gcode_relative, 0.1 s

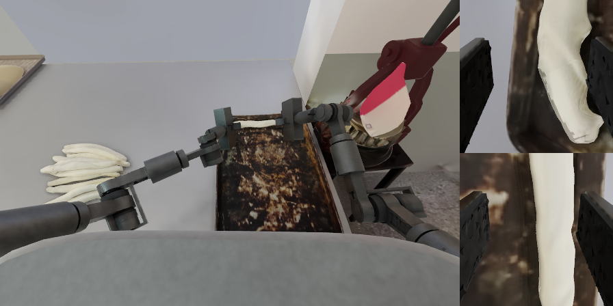R 737 -208 123, 59 26 -76, 78 7 62, 39. L 734 -8 130, 77 -31 -56, -62 -15 -77, 42. Base. Camera 63 -2 808, 59 2 -81, 1 -100 -1

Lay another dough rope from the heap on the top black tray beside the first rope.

T1 G91 G1 X-4.8 Y2.3 Z-2.3 A0.1 B1.2 C-0.5 S38.9
T2 G91 G1 X-3.1 Y6.4 Z-2.9 A0.2 B1.2 C-0.3 S41.4
